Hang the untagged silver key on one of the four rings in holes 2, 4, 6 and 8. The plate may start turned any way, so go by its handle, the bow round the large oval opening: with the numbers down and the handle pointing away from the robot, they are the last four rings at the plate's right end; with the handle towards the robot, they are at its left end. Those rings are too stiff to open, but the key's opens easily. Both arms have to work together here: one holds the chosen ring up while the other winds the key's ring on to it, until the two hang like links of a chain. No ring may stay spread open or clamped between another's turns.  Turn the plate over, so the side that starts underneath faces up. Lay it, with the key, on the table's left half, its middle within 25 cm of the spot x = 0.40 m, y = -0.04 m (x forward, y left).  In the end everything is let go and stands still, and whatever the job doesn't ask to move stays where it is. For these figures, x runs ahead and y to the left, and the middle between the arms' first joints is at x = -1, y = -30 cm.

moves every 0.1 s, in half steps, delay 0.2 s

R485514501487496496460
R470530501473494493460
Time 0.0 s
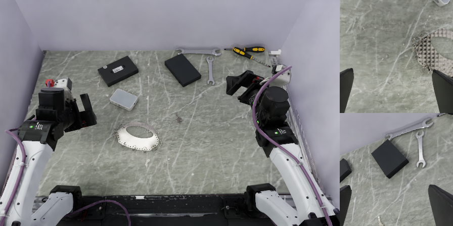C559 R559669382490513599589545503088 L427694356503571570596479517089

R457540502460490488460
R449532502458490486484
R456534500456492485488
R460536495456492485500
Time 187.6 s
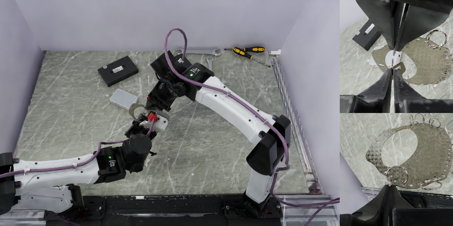C559 R483683363457584535576554463001 L479684356514513598587545481003

R500508500
R500506500
R500504500
R500504500
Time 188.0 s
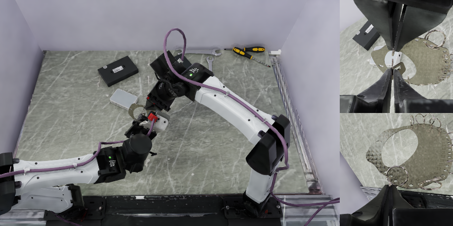C559 R482683363457583535576554464001 L479685356514514598587545481003

hold
hold
hold
hold
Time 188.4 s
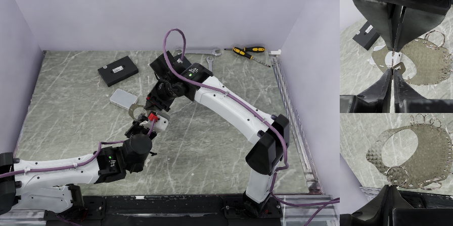C559 R482683363457584534576554464001 L479685356514514598587546481003

hold
R501500498
R499500497
R499500496
R499500496
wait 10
L500498500499500502498
L499498502
L500498500
L500498500
L499496502
L499496502
L499496502
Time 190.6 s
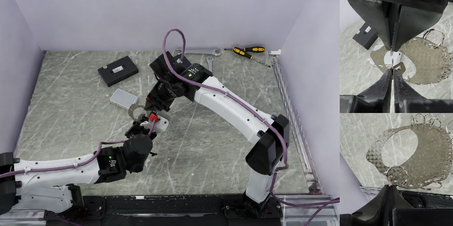C559 R482683363457584534576554464001 L479686355514515598586547480003

L499494502
L499494502
L499496502
L500494500
L500496500
L502496501
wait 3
R497498497500498500500
R494498492502496501500
R496500492502494501500
R496500492503492499500
R498500493503490499500
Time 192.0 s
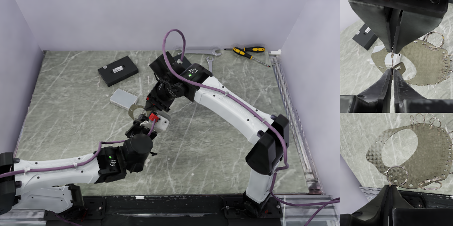C559 R482684363458584534576553463001 L479685356515514598586546480003

R498500493503490497500
R498500493503488497500
R499500491505488497500
R499500491503488497500
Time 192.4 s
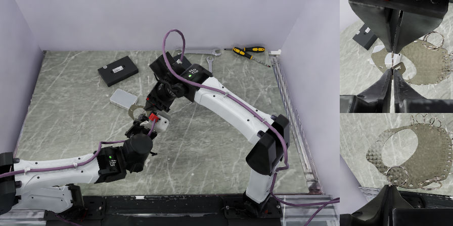C559 R482684363457584534577554464001 L479685356515515598586547480003

R498500493503490497500
R498500493501492498500
R498500493501494498500
R500500494
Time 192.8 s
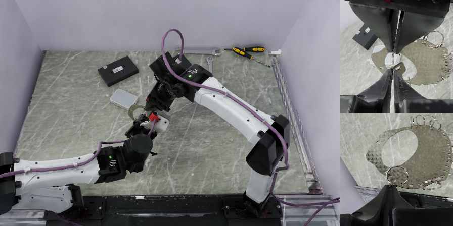C559 R482684363457583535578554468001 L479685356515515598586547480003

R498500493
R497498495
R499498496
R501498503
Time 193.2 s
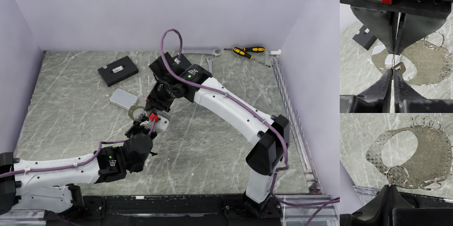C559 R482684362457584535579553470001 L479685356515515598586547480003

R503498505
R503498505
R503496505
R503496505
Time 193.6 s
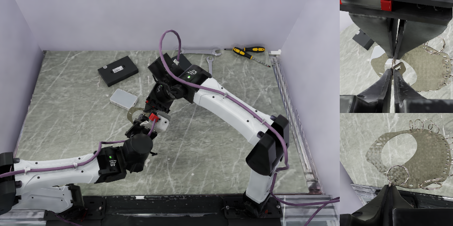C559 R482684361457584534580553471001 L479685356515515598586547480003

R501496504
R501498504
R499496502
hold
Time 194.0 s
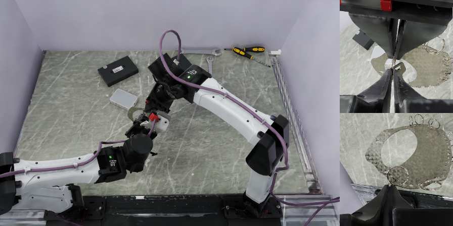C559 R482684361457584534580553471001 L479685356515515598586547480003

hold
hold
hold
hold
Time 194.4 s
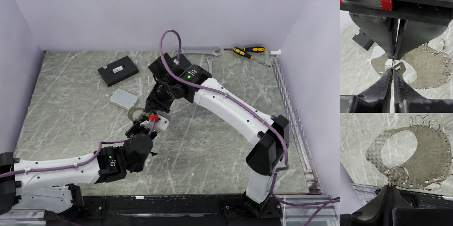C559 R482684361457584533580553471001 L479685356515514598587546480003

hold
hold
hold
hold
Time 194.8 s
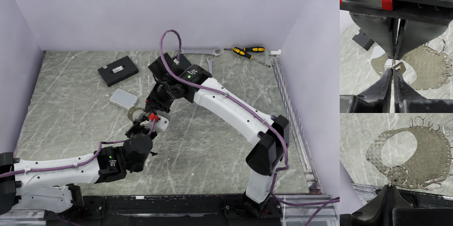C559 R482684361457584533580553470001 L479685356515514598587546480003

hold
hold
hold
hold
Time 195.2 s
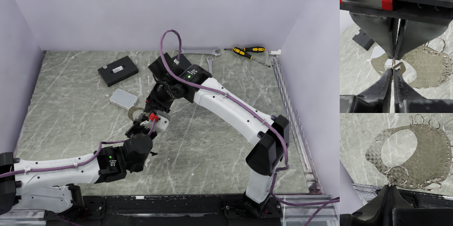C559 R482684361457584533580553470001 L479685356515514598587546480003

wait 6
L497502501499504504498
L497504501498506506498
L499506504497510508498
L498508506496514511498
L498508506496516511498
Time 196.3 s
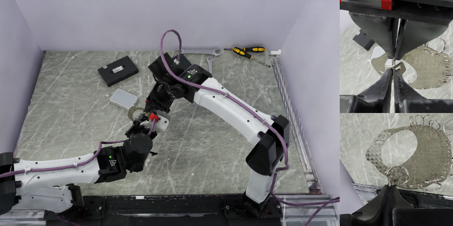C559 R482684361457584533579553470001 L479685356515514598586547480003

L498510506494516513498
R501504498 L499512502494514511498
R501506498 L501512503495512509498
R501506498 L501512498497508509498
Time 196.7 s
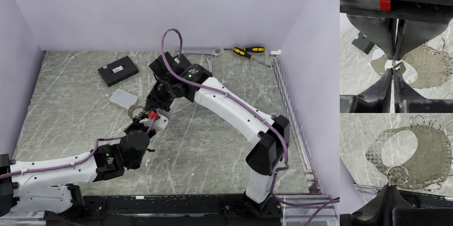C559 R482683362457583534579554470001 L479684357519516597584549475003

R501506498 L501510498497506508498
R501506498 L499510497498506506498
R501504498 L499510497498504506498
R501506498 L499510497497504503498
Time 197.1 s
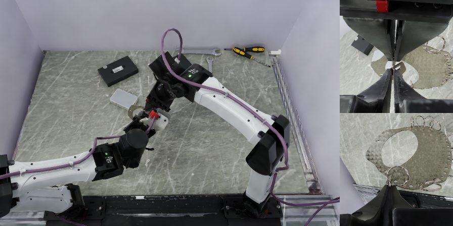C559 R482683362457583534579554470001 L479685358521517596582550473003

R501504498 L499510497
R501504498 L499510497
R501504498 L499510497
R501504498 L499508497
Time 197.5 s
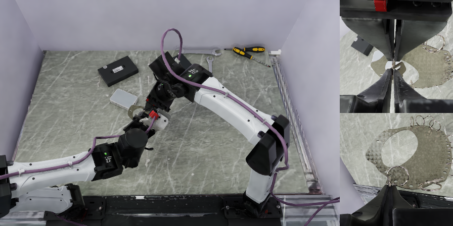C559 R482683362457583534579553470001 L479685358522518596581551472003

L499508497
L498508499
L498508499
L498504499
hold
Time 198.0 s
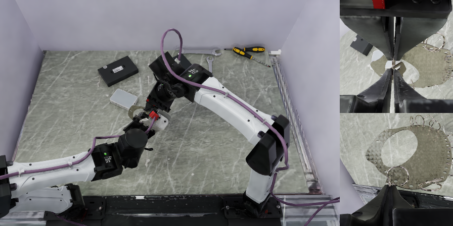C559 R482684362457584534579553470001 L479685357523518596581551471003

hold
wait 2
R496502499
R496502499502498501500
R497502497
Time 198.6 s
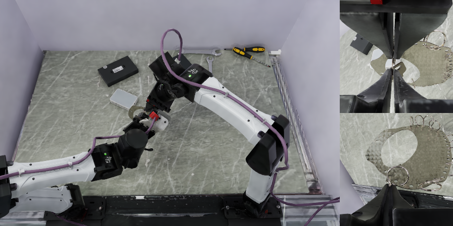C559 R482684362457584534579553470001 L479686357523519596580552471003

R497500497503496499500
R497498497 L502496501
R499496497 L501496503
R499496497 L501496503
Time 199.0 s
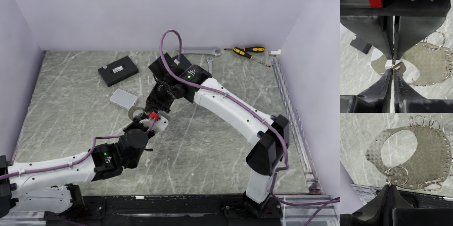C559 R482684362457584534579553470001 L479686357522519595580552471003

R499496497 L502496501
R499496497 L504496501
R499496497 L502496501
R499496497 L501496503
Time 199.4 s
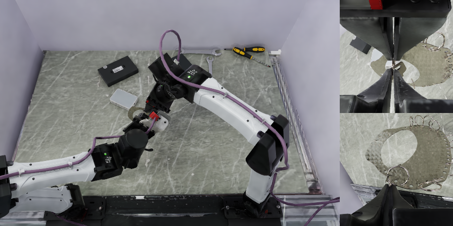C559 R482684362457584534580553471001 L479686357522519595580552471003

R499496497 L502496501
R499496497 L502496501
R501496498 L502496501
R499496497 L501496503
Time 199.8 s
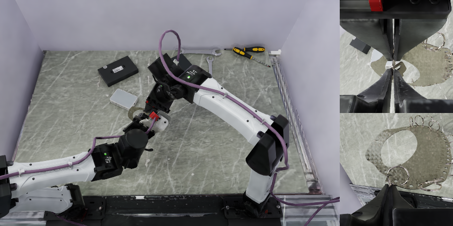C559 R482685362457584534580552471001 L479686357522519595580552471003

R499496497
R500496500
R500496500
R501496498
hold
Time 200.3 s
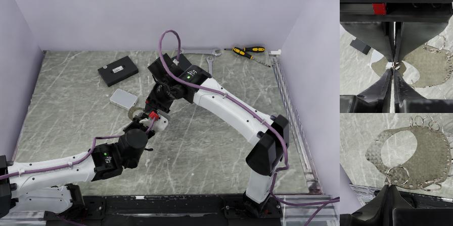C559 R482684362457584534580552472001 L479686357522519596581551471003

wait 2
R501498498497500509500 L501500498496510499498
R501500498496504520500 L499500497493518496498
R501500498496498524500 L497500497492520487498
R501498498495494528500 L498500493492520478498
R500498500495488528500 L499500491492512472498
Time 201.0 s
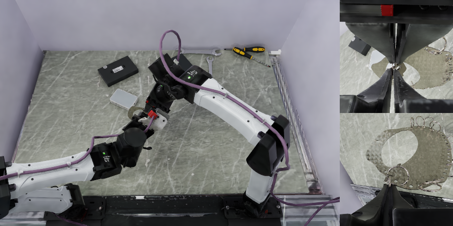C559 R482684362455583534579555472001 L479686358525519595581549468003

R500500500497484527500 L496502492494506468498
R501500498499484523500 L498502493495502471498
R500496500502484520500 L499498496499500472498
R501492503503490516500 L499494497501500479498
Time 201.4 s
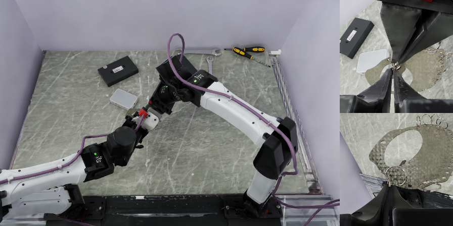C559 R481685361445578530574562473001 L478686357533519593584539462003

R501494503504492512500 L501494498501500485498
R501492503503496509500 L501494498499502491498
R503492503503498509500 L501494496500502494498
R505494504504498508500 L501494496
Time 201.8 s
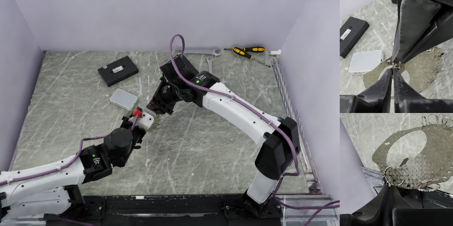C559 R481685361441576527572565476001 L478686357533516593588532463003

R504494501502498507500 L501496496
R502496501 L501496496
hold
L501504498
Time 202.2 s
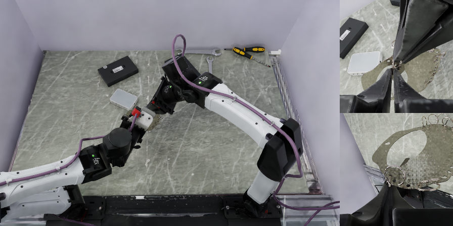C559 R481684361438573528570568478001 L478685357534515593588530463003

R501504503 L501506498
R501504503 L500504500
hold
hold
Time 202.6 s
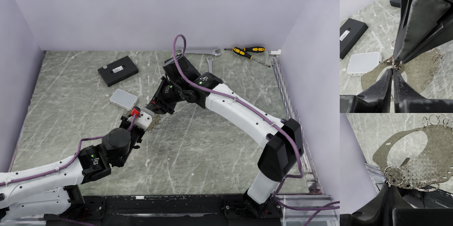C559 R481684361437573527570568479001 L478685357534515593588529463003

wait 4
R501502504492504506500 L500500500501506496498
R503502505484506511500 L498500499503510492498
R502502507477506518500 L498498499504512487498
R502500507472508520500 L497492501507512485498
R502500507470510521500 L499486502508510482498
R500500506470510521500 L501484504509508480498
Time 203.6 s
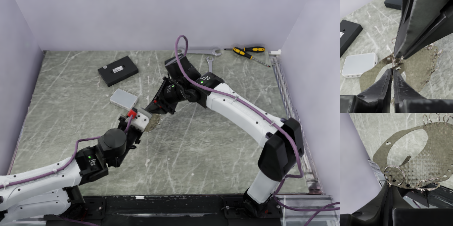C559 R482685361434572523567570474001 L478686357539513591587526459003

R500500506468510521500 L501484504509506480498
R500500506466510520500 L501484504510504478498
R500498506463510521500 L501482504510502478498
R498502506463510521500 L499482504510500476498
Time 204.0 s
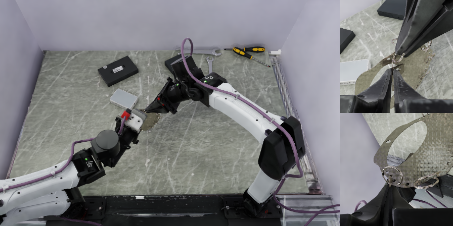C559 R482685361428568517559572462001 L478686357545507589587520455003

R497504508466510518500 L499484504509498480498
R496504507470508515500 L498486506508496482498
R496504507478506509500 L498486506506496487498
R496508507484504505500 L498490506503496492498
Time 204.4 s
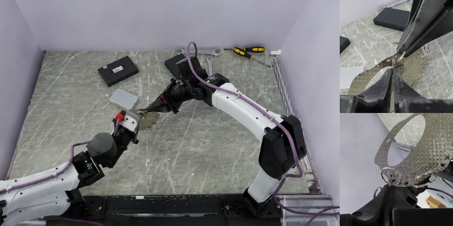C559 R483684362423563510551571451001 L478685357547499588588513454003

R496512507489504502500 L498494506501496496498
R496514505489502501500 L496498505
R496516505489502501500 L496498505
R496516505489502501500 L497500503
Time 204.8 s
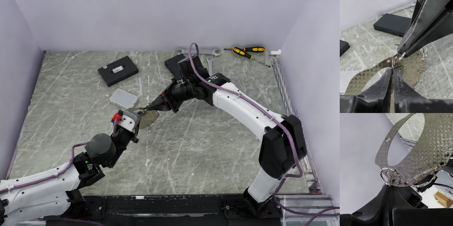C559 R483683362421561509548570447001 L478684357546496589588511454003

R497514503492502499500
R497512501494502498500
R500508500 L500496500
R500506500 L500494500
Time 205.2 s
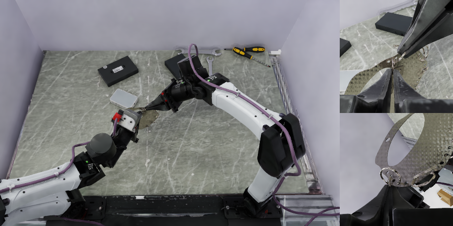C559 R482684362420560508547569445001 L477684358545496589589511456003

R502506501 L500494500
R503506499 L500496500
R503504499
R503504499
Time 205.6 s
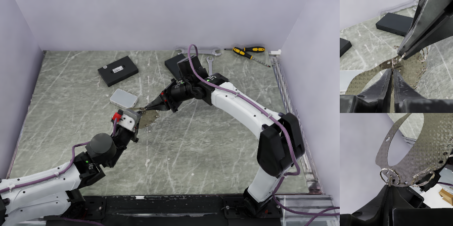C559 R482685363421560508546568444001 L477684358545496589589511456003

R503504499
R503504499
R503504499
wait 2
R502504501491502503500 L500498500504498495498
R502504501481504506500 L501496503506496489498
R504504501473504512500 L501496503507494485498
R503500503467506516500 L501496504508492482498
R499496502465506518500 L499490504511488480498
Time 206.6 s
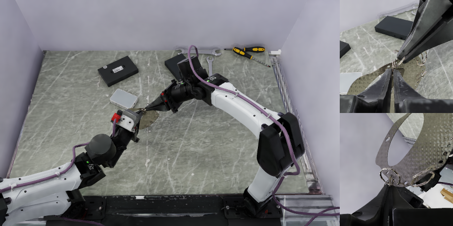C559 R482686363421560507546567441001 L478683358545493589589509456003

R498490499464504520500 L496486505511486479498
R496486499464504520500 L494482506513484479498
R496486499461504521500 L494480506513482479498
R495486496462504519500 L494480504515480480498
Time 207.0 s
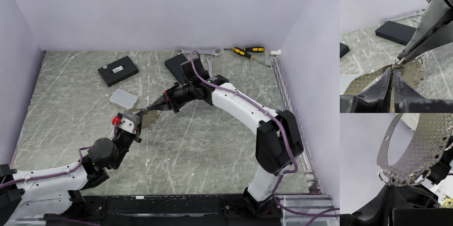C559 R483687364418557502540559430001 L479684359541488590591504459003

R495488496460502518500 L494480504516480482498
R496486494465502518500 L493480502517482487498
R494484494469500517500 L494478500516484489498
R494484492478498514500 L492478497511490491498
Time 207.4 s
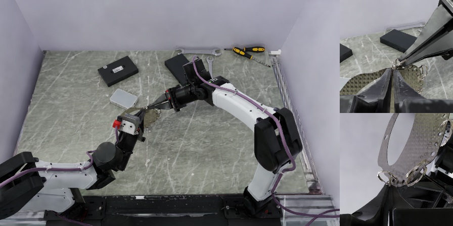C559 R484688364415552497533549419001 L479684360532480593594499467003

R494484492484496509500 L492480497508494494498
R494488492489496509500 L494484498505496497498
R497492491490496505500 L496488499
R498494493492496506500 L496492499
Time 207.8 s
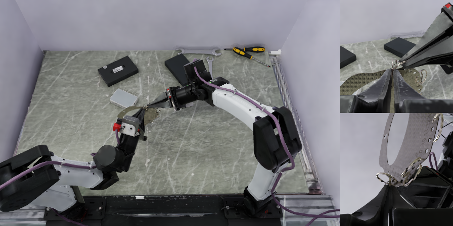C559 R483687365413548494530544416001 L479683360527475593596497471003

R498496493492496504500 L498494499
R500498494495498503500 L498496499
R499498496
R501498496
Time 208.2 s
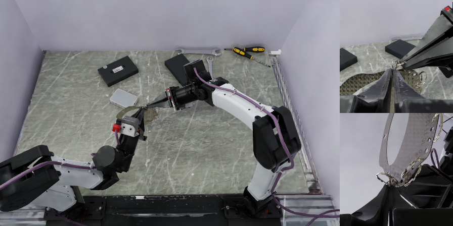C559 R483686364412546492530542414001 L478682360527474593596497472003

hold
hold
hold
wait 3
L500498500484500503514
